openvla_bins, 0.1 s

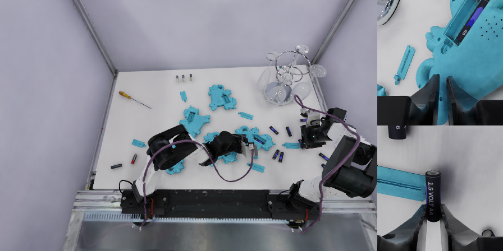R 523 89 950, -3 14 99, 99 -15 5, 13. L 259 53 970, 88 -24 41, 15 96 24, 8. Camera 934, -6 -49 -87

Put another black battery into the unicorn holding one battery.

112 126 123 124 125 112 0 128 128 128 128 128 128 26
